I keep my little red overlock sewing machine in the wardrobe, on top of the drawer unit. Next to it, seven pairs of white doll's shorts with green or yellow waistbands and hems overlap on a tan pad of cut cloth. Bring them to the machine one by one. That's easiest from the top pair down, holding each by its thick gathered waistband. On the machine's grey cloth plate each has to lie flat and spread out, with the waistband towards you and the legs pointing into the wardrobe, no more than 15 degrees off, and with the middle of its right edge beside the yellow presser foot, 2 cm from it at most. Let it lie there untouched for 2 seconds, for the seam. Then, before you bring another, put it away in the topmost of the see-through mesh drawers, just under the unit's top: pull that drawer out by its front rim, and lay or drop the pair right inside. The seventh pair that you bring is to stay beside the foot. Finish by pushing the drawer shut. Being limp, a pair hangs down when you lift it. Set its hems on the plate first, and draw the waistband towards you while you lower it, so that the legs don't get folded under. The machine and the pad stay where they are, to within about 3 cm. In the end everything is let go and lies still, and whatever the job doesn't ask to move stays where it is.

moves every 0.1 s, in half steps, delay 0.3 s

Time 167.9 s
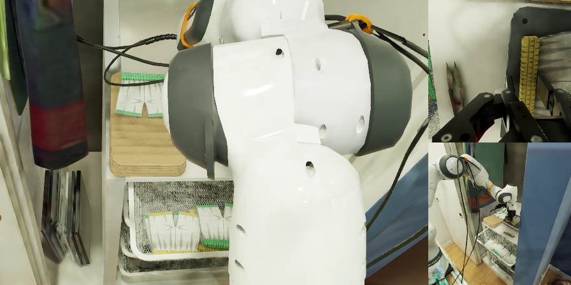C554 R551704418500600499483501599033e533574319

hold
R500498497
R500498497
R500498497
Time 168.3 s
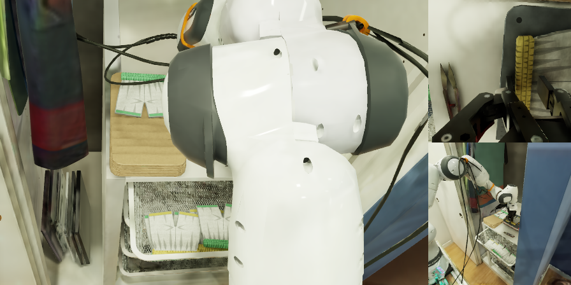C554 R551705419500600500483500599033e533575320

R500498497
R500498497
R500498497
R500498497
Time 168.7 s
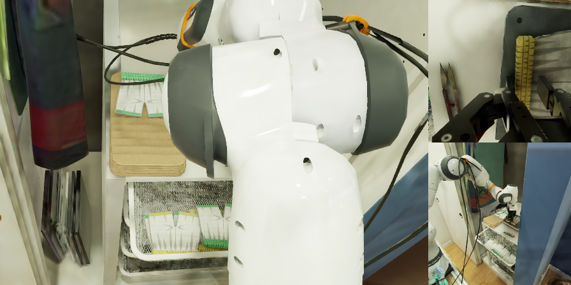C554 R551705419500600500483500598033e533575320

R500498497500500500467
R500498497500500500467
R500498497500500500471
R500498494500500500481
R500498494500500500483
R500498494500500500483
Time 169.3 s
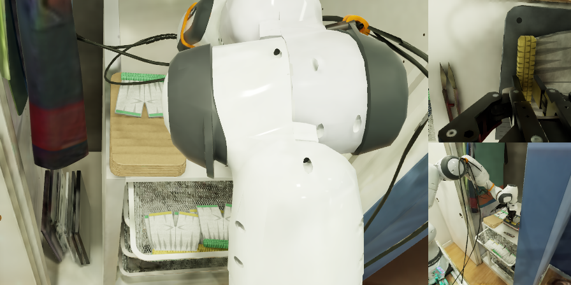C554 R551704419500600500482500598018e533575320

R500498494500500500483
R500498494
R500498494
R500498494
R500498497
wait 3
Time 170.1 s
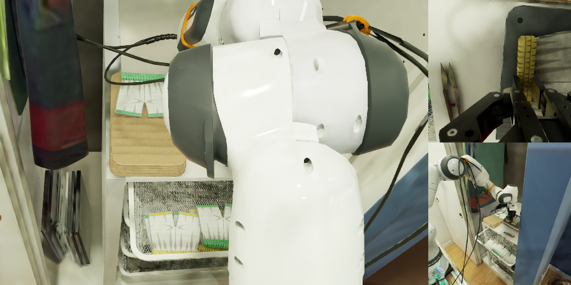C554 R551704419500600500483500598017e533575320

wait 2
R499486496
R499474493
R499438480
R498406467
R498368446
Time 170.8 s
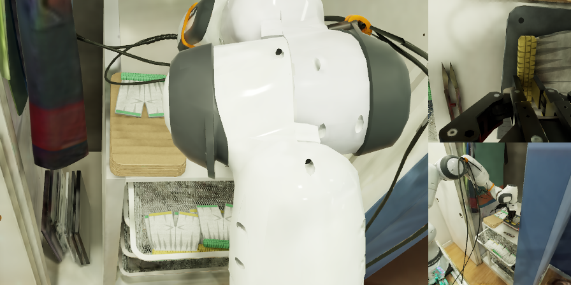C554 R551704419500600500483500598017e533573318

R500342429
R517354403
R534376383496504498490
R562428357496506498490
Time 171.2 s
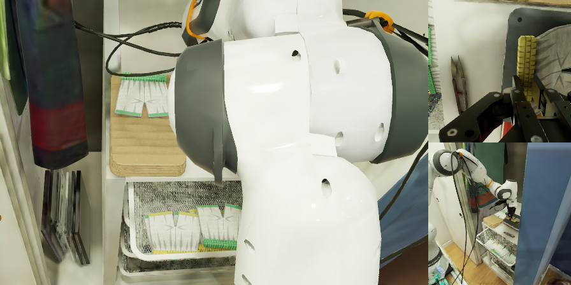C554 R551689416500600502481498598017e535565311

R583468342496508498490
R595494334496508498490
R599502339499508498490
R593510351502508499490
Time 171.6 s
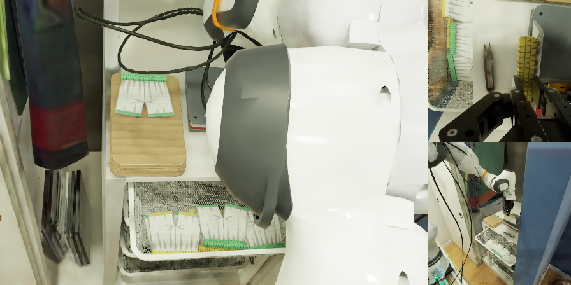C554 R557675402500600501482499598017e541555297

R590512365503508500490
R571542399504506499490
R553572430504504499490
R535614470
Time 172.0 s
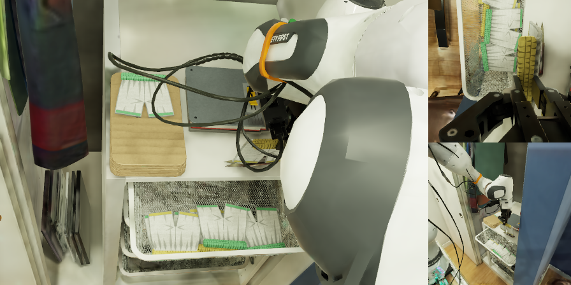C554 R574678376500600498485502599017e551548281

R521646500
R521660521499500493490
R526666530497500490490
R529650533495500488490
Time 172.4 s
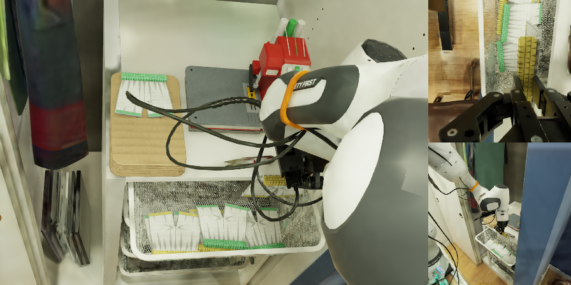C554 R577690366495600501487498599017e552548281

R528628536495500491490
R525592539498500494490
R521564540
R519536537
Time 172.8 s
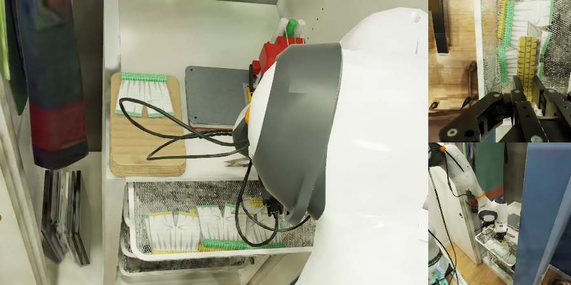C554 R578711365499600500487500599017e546555299

R514518535
R512510532
R510508531
R509508526
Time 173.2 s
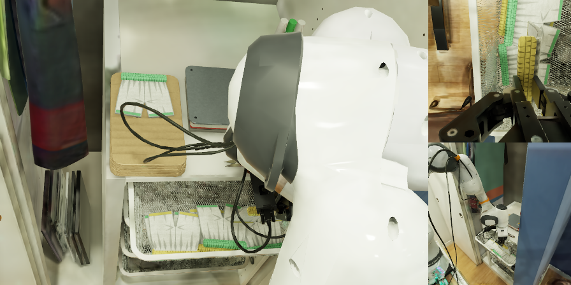C554 R579718367500600499487501599017e545561307

R509508526
R508510522
R506510513
R502508506
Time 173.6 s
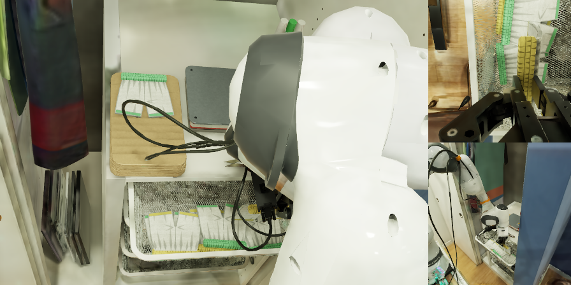C554 R580718368500600500487500599017e545562308

R500504500
hold
R496496498
R496494498
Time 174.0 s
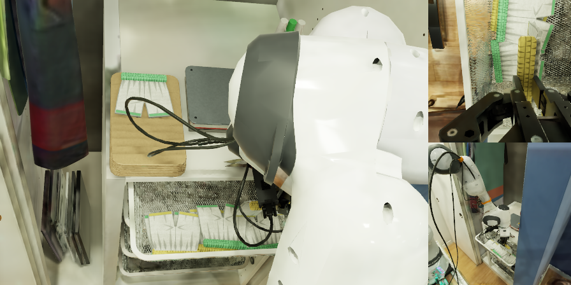C554 R581719370500600500487500599017e545563310

R496494498
R497494497
R497494497
R497494497
R499494498
R499494498
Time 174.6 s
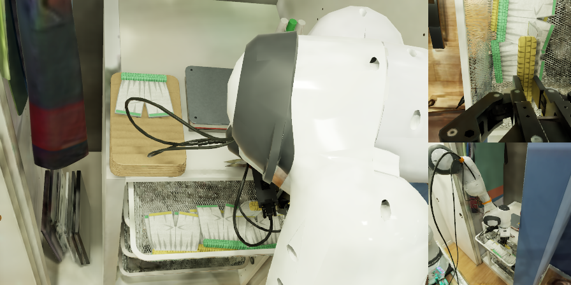C554 R581720370500600500487500599017e545563310

R499494498500500500516
R499496498500500500516
R500496497500500500516
R502498496500500500507
R493490495499490498500
R488482495499480498500
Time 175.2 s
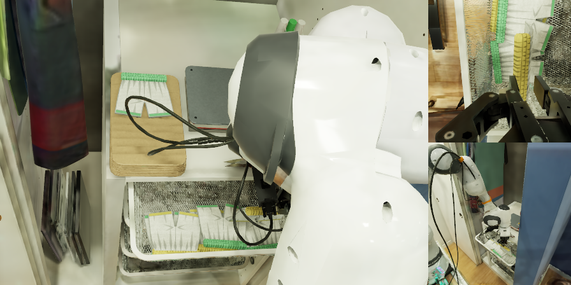C554 R580719371500600500487500599030e545563310

R468452496499450498500
R451426495499424498500
R431406496500404500500
R421394497501394502500
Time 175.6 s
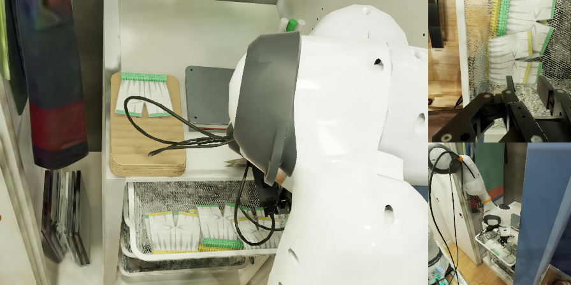C554 R579717371500600500478500598033e545561307

R424408497501400502500
R432426501503410500500
R436446505502410499500
R434462512502404499500
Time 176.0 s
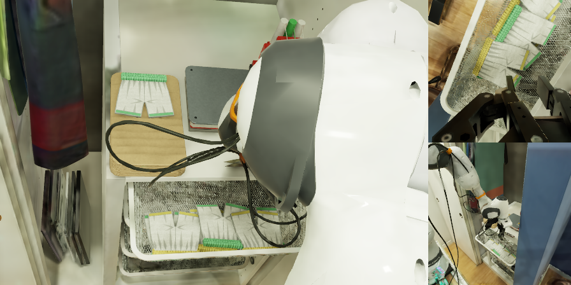C554 R569704373500600499435500576033e546555298

R420474527500390497500
R408480540500376497500
R399484555500368497500
R397486565500364497500
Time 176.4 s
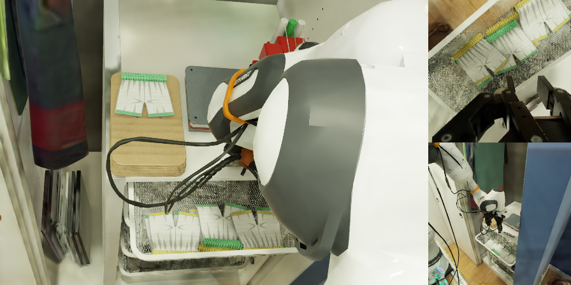C554 R559696374499600500407499537033e546551290

R400492570502364496500
R404498575500364494500
R418508573500376494500
R429514574500388494500
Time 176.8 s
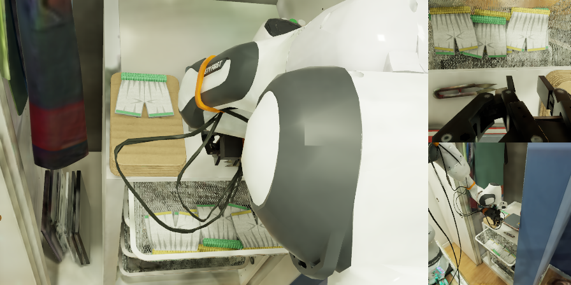C554 R543691380498600500404498471033e544551290

R448520571500410494500
R458522568499428496500
R452524589499440496500
R441526609499444496500
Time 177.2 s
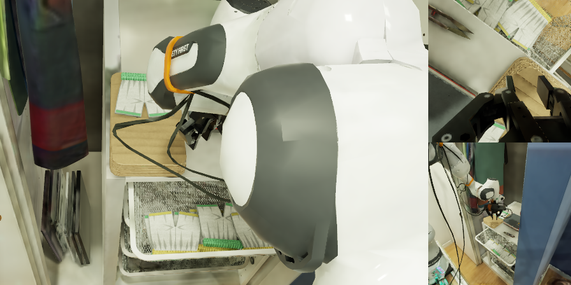C554 R530689388498600501437499423033e541553294

R427530645499442496500
R418538671499440496500
R415544689500438497500
R416552699500436497500
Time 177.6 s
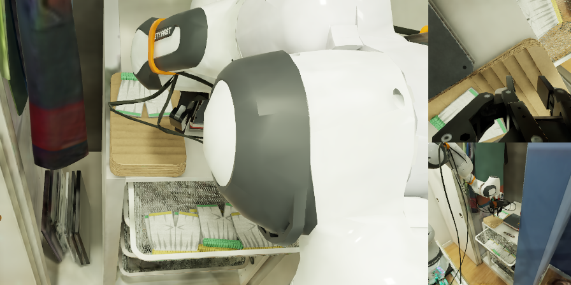C554 R523688399499600500462500407033e538558302

R420558693499438498500
R425562686499442498500
R442570663499460498500
R458578642500478500500
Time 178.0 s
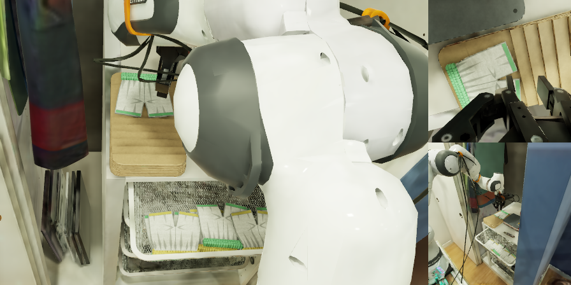C554 R512688419499600500489500401033e534569314

R474576607500490500500
R483570581
R487556556
R489542539
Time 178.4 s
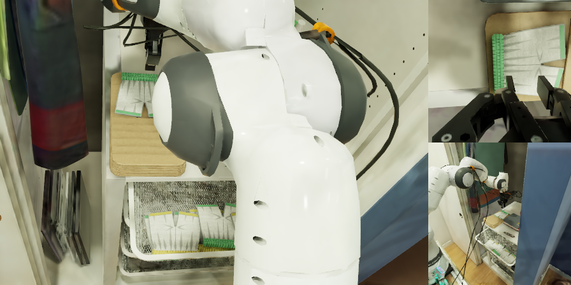C554 R504693440500600499509499400033e531588328

R491532526
R492528518
R493530514
R494532511
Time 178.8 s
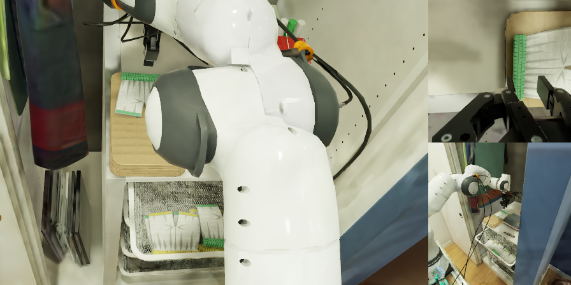C554 R504697445500600499510499400033e530598333

R494532508
R495524507
R497512505
R498500504
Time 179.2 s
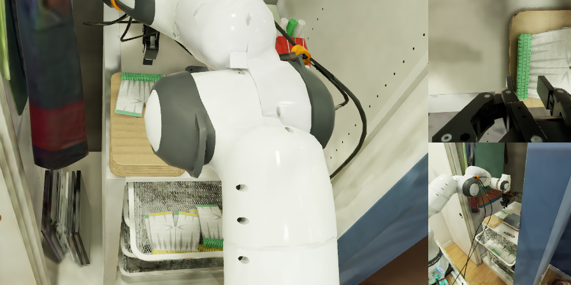C554 R503698446500600499510499401033e530601334

R500494503
R500492500
R499494498
R499498496
